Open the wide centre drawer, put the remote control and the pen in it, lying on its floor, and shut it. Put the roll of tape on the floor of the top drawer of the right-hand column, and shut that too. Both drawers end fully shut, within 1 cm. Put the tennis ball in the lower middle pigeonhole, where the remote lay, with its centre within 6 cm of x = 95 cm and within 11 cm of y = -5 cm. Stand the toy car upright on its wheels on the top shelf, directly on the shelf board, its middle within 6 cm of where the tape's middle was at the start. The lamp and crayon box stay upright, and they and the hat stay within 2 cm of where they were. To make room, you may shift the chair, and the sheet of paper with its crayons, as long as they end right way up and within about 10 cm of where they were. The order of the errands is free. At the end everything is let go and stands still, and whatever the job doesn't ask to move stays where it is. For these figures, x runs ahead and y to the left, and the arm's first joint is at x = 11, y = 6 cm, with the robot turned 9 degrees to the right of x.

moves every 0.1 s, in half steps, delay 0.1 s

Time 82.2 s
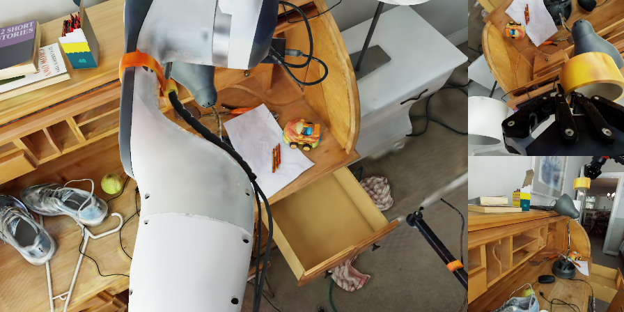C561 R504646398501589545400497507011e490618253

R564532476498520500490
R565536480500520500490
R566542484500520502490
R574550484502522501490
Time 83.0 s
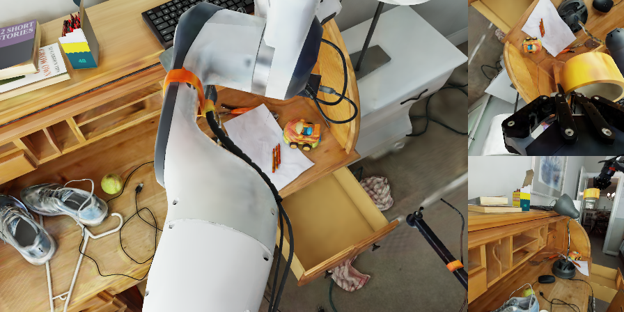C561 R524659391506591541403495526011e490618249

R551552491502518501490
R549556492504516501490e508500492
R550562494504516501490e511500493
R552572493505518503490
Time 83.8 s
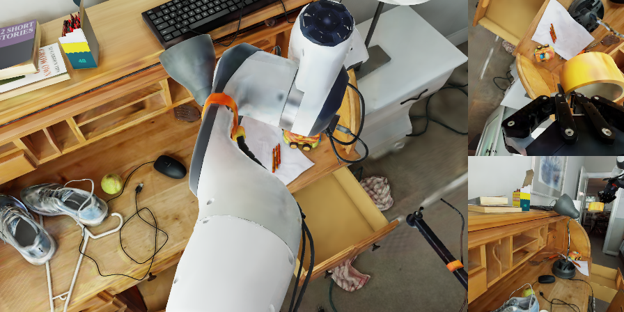C561 R538677387509592539408492539011e493617248

R541564506502514500490
R545568507502514501490
R548570509502516501490
R555576507502518501490
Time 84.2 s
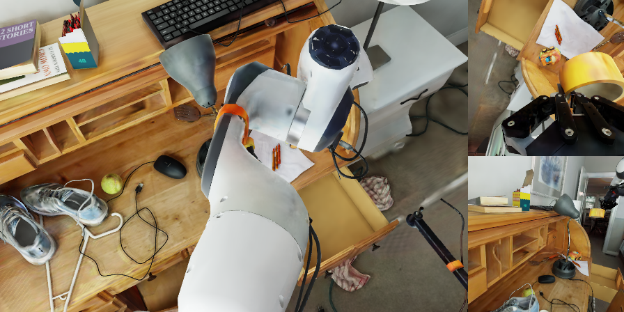C561 R545688386510592539412490546011e494618250

R547564507502514501490
R548566509502516501490
R549568508505516503490
R553576507505518503490
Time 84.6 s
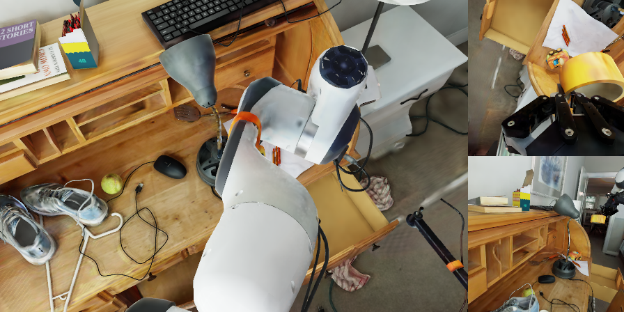C561 R551698385512592537415489552011e496618253

R546564509505514503490
R548568509503514503490
R549570508503516503490
R555578507503518503490
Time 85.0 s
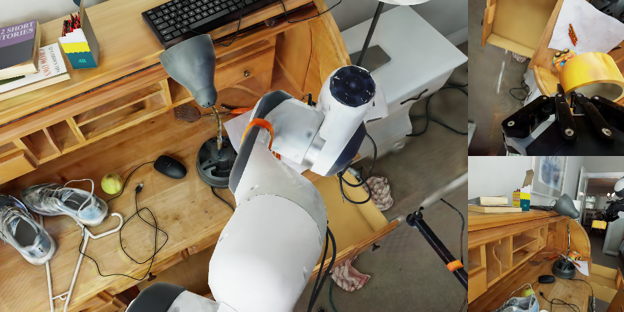C561 R558708383512592537419488557011e498619257

R548564509503514503490
R548568509503514503490
R550570510505516503490
R556578509505516503490
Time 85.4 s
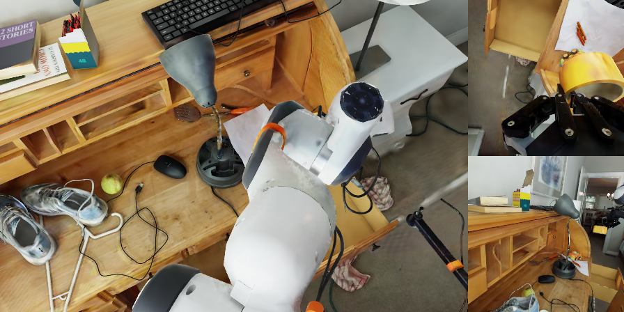C561 R564717382512592536423486563011e501621261

R548566509502514501490
R547570507502514500490
R548574509504514499490
R549582508504516499490
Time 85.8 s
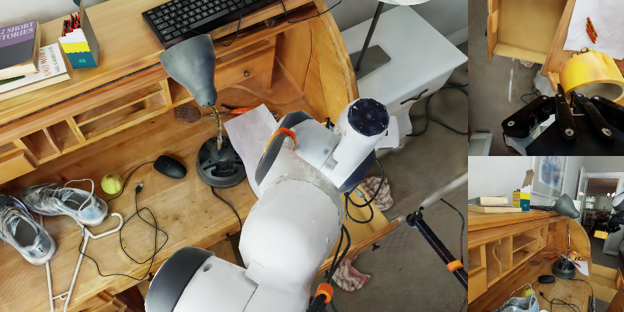C561 R571728381514593535428485568011e504623267

R543570508504514499490
R543576506503514497490
R541578506503514495490
R542588504503516495490
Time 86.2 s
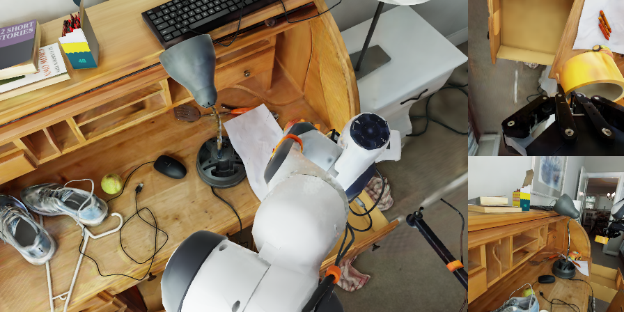C561 R576737380516592535432485572011e507626272

R534574506503514495490
R534578504502514493490
R532582504502514491490
R532592502501514489490
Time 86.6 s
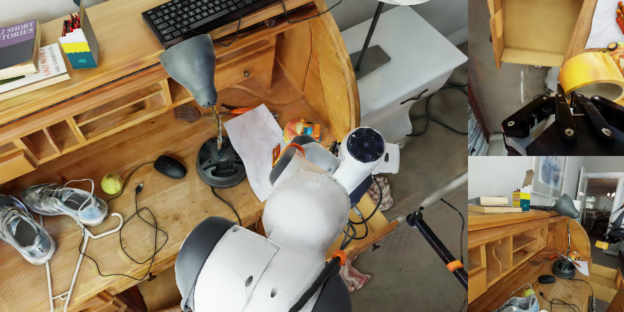C561 R580748379520592534437486576011e510630278

R526578504501512489490
R522582505501510487490
R522586505500510484490
R521594503501512481490
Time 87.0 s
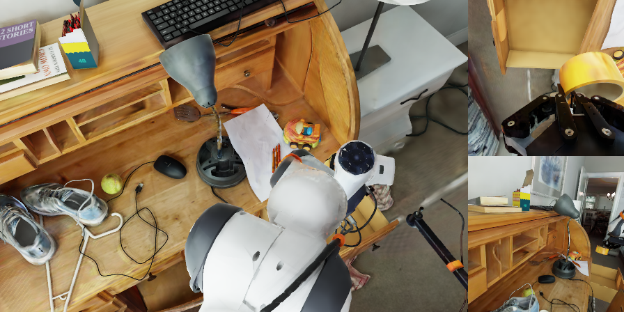C561 R584761377527591532442489581011e511636286

R516580504501510485490
R516584504500508484490
R517588504500508484490
R523594502501510481490
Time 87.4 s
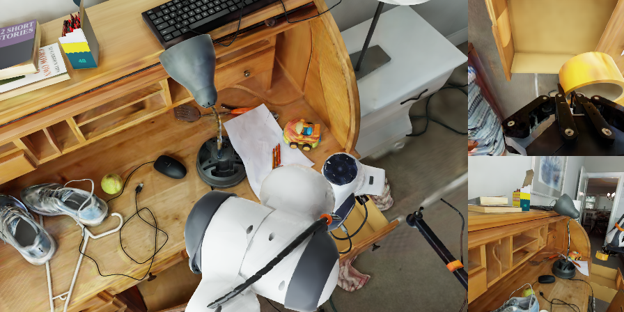C561 R586772375535589529446494584011e510642294

R518580506502508483490
R519586510502508485490
R518592514502508485490
R520598516502508485490
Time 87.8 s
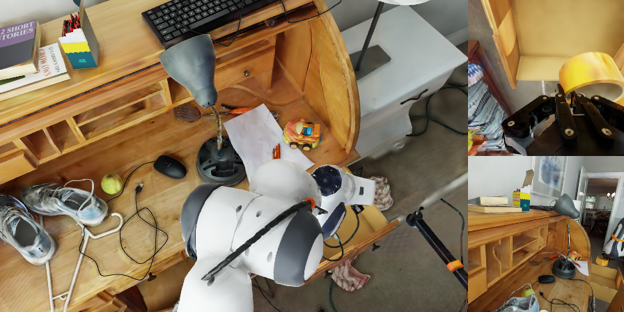C561 R588784373542587527449498586011e507652303

R516608517503506487490
R513614519502504491490
R512608522502502493490
R510608524503500495490
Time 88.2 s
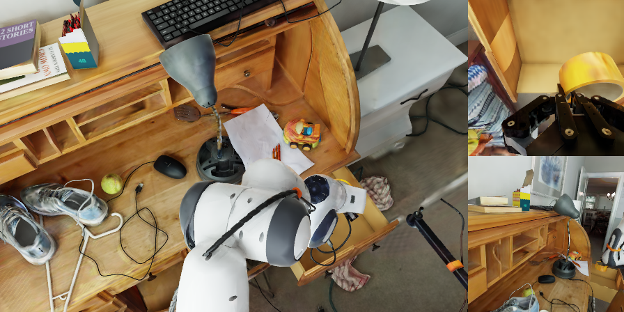C561 R589797373547585525452501588011e505663310

R504604526505500497490
R500600527506500499490
R499580523506500500490
R501572520506500500490
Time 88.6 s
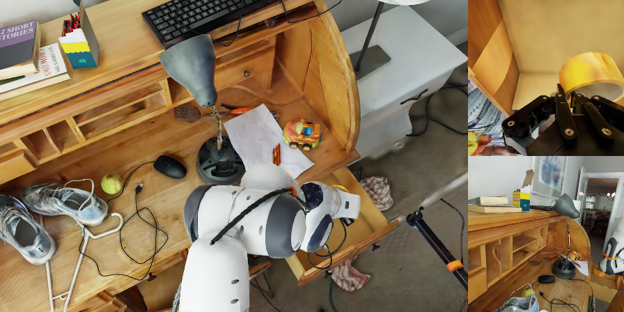C561 R589808374548584524451503587011e506673314

R501562520506500500490
R500558518506500500490
R500556516507502502490
R499552515507502502490
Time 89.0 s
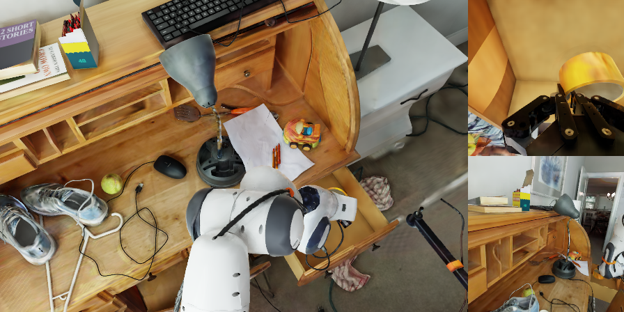C561 R589815375549584524451503587011e506680316

R499548513507502502490
R499544513505500503490
R497544513505500503490
R497544511505500503490
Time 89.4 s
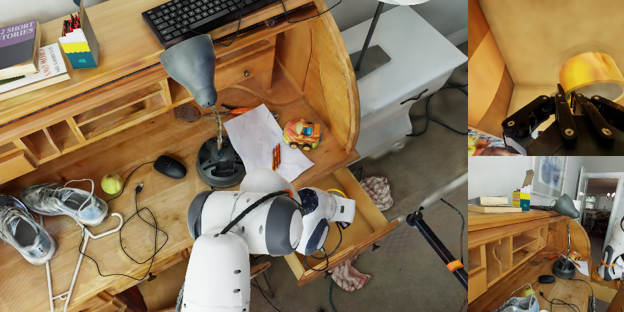C561 R590818375549584524451503587011e506683317

R497540511505500503490
R496534509507502502490
R496528509507502502490
R496524509507502502490
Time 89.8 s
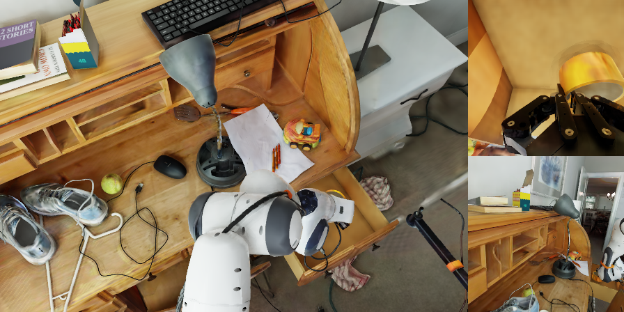C561 R590820376549584524451503587011e506685318

R496522507505500503490
R496522507505500503490
R497520505
R499516504
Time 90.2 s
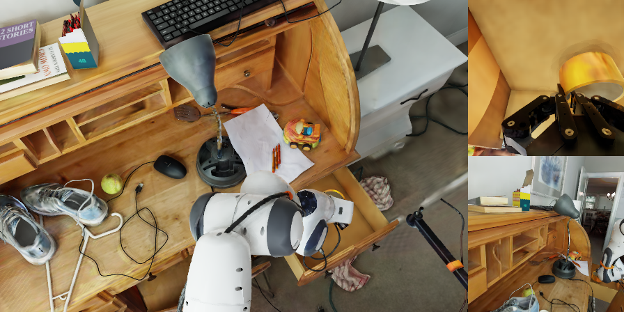C561 R589822376549584526452502587011e507686318

R500508502
hold
hold
R498496500
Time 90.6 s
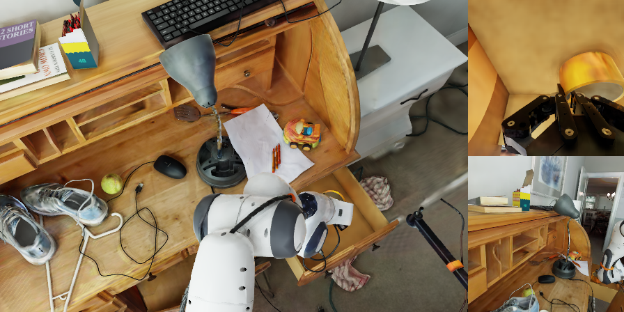C561 R589824377548583527452500588011e508688318

hold
hold
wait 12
R500498498498500500519
R500498498500500500519
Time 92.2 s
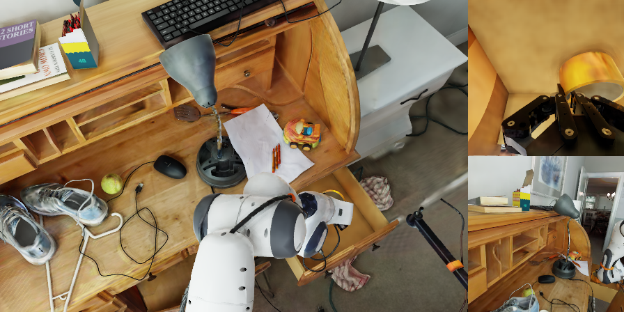C561 R589823377548583527452500588011e508688318

R500498498500500500519
R500500498498500500510
hold
hold
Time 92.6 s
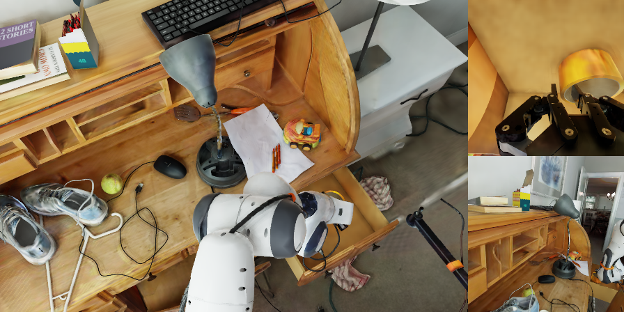C561 R589823377548584526452500587030e508687317

R500504498
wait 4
R493454496
R485406491499498502500
R479374482485490508500
R475360473473482515500
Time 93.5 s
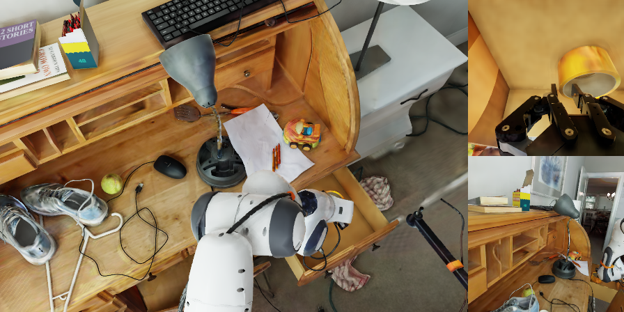C561 R588816377548584526450501587030e507680316

R472362464464474519500
R473368459460470522500
R479390450462464522490
R486408442464460521490
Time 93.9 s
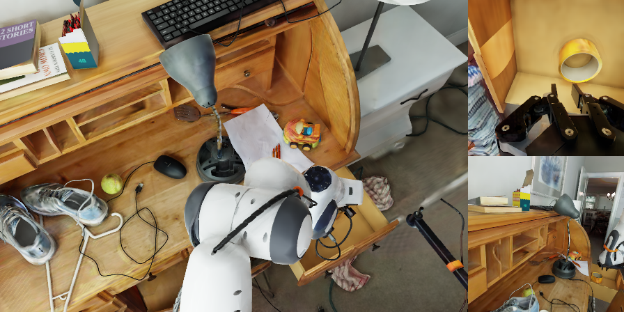C561 R585798373537592514438513578028e508661308

R495440429474456519493
R501464421480452517500
R508484416485448516500
R511492413487446515500
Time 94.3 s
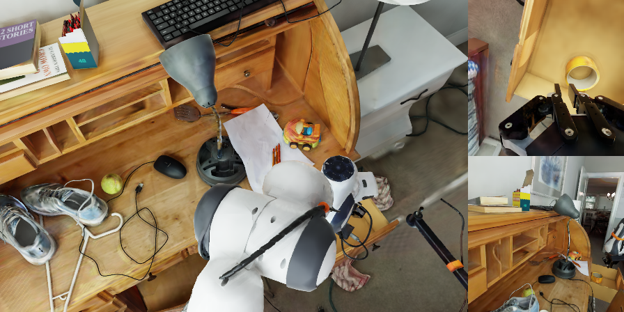C561 R585791363525596508421516559020e515649298

R513494412489446515500
R514492414491446515500
R514490416491446513500
R515490418491446513500
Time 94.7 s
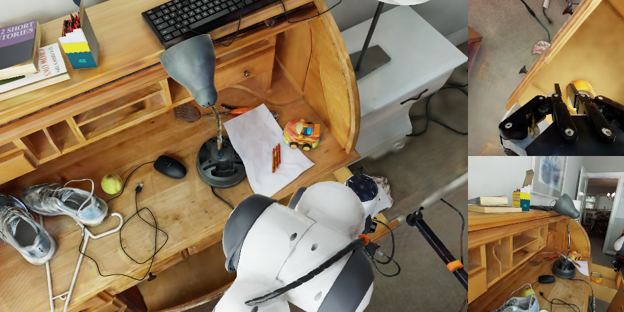C561 R586792349515599507406512533020e525644288

R515490418491446513500
R515490418491446513500
R515506426493446512500
R513524435494446510500
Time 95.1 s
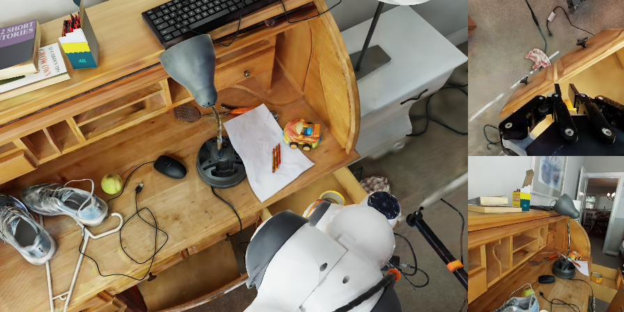C561 R588792336506600504400506505020e532641280

R510552456498450507500
R506576474500452506500
R506582490501462504500
R504590507503462503500
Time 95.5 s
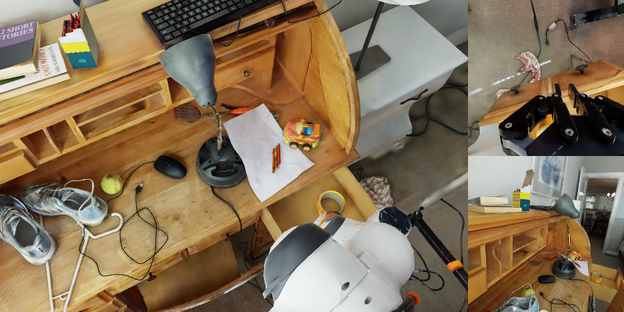C561 R586798328500600501402500479020e537643276

R508592525507462502500
R512570538508472500500
R513550546510482500500
R511530559512490497500
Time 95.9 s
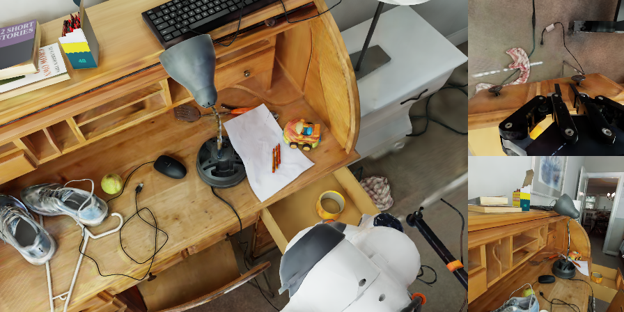C561 R583807328496600500407497464020e542649278

R504516567514492497500
R495512581516494496500
R482512603519496495500
R479510608519498495500
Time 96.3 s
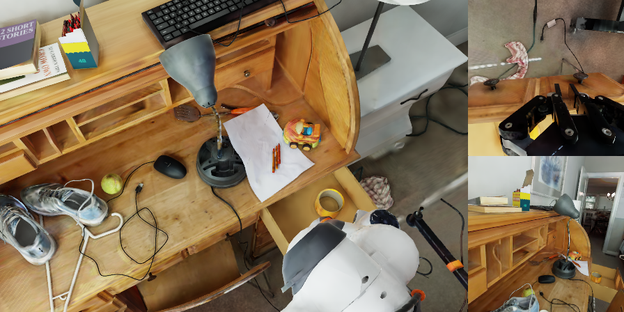C561 R581809334496600502410497458020e543651280

R474510620521498495500
R471510625522500497500
R473510616520504497500
R472510618522504497500e497536538
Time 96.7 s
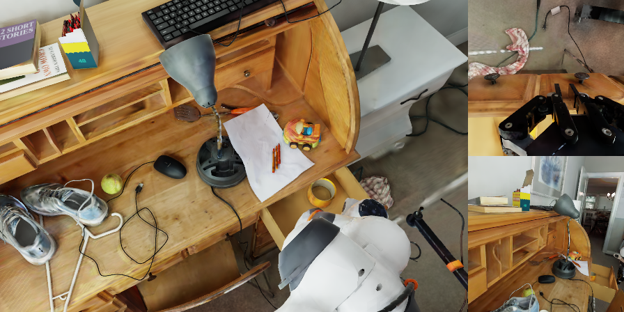C561 R575809344496600506412499453020e542653282

R471510623522506497500
R475510615520506497500
R470510621522506497500
R469510623522506499500
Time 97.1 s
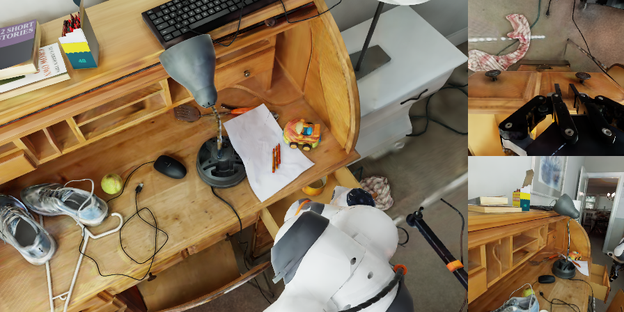C561 R569809356496599512413502450020e540655287

R473510616522506499500
R470510621522506499500
R470508619522508499500
R477508609520508499500
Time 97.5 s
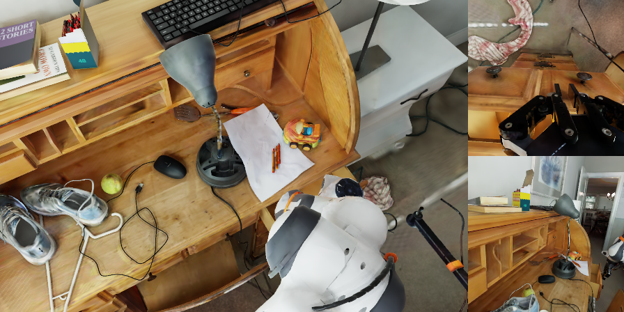C561 R563809367495598517415505448020e538658290

R480508602519510501500
R484508595519510503500
R491508581517512502500
R494508574517512502500
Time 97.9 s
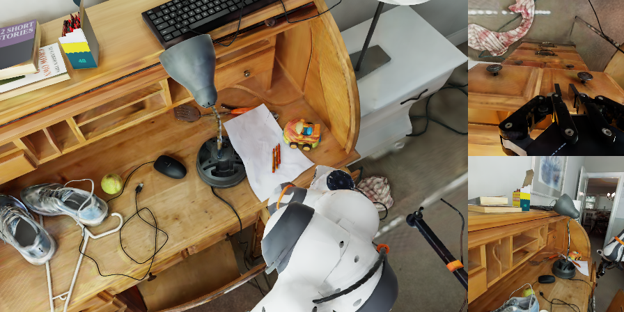C561 R559809374494598520415506447020e538660293

R497508571515512502500
R501508562515512502500
R501508562515512501500
R500506560515512501500
